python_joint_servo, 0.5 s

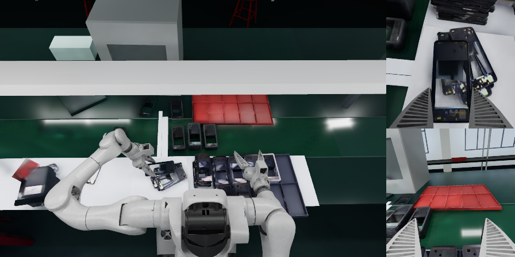R joints -141 6 16 -167 12 -28 13, 360 -259 192, 93 7 -35, 5 -100 -6, 119. L joints 70 83 9 -125 -21 38 -73, 342 244 56, -7 -39 -92, -99 -10 11, 74. Camera -172 48 1279, 53 -2 -85, -2 -100 1
right.servo_j([-2.453, 0.099, 0.276, -2.922, 0.208, -0.491, 0.229])
right.gripper.move(0.119)
left.servo_j([1.230, 1.442, 0.164, -2.175, -0.359, 0.664, -1.267])
left.gripper.move(0.074)

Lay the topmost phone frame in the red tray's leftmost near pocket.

right.servo_j([-2.224, 0.065, 0.538, -2.858, 0.666, -0.755, 0.370])
left.servo_j([1.236, 1.435, 0.073, -1.946, -0.655, 0.625, -1.370])
left.gripper.move(0.063)
